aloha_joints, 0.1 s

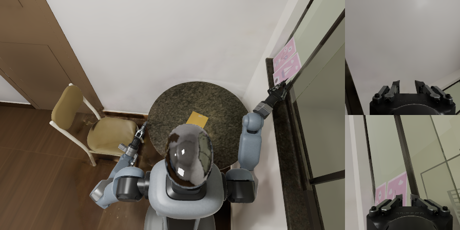R joints -47 70 45 114 19 -16 37, 539 -550 477, 67 -66 33, -63 -75 -21, 16. L joints 57 -56 -1 -60 -108 7 74, 496 241 94, 73 -46 50, -54 6 84, 33. Camera -180 35 1252, 54 2 -84, 2 -100 -1
[1.000, -0.978, -0.011, -1.039, -1.887, 0.128, 1.298, 0.32, -0.827, 1.218, 0.779, 1.996, 0.330, -0.282, 0.640, 0.15]

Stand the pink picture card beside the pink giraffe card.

[1.000, -0.978, -0.011, -1.039, -1.887, 0.128, 1.298, 0.32, -0.825, 1.220, 0.775, 1.999, 0.329, -0.278, 0.641, 0.19]
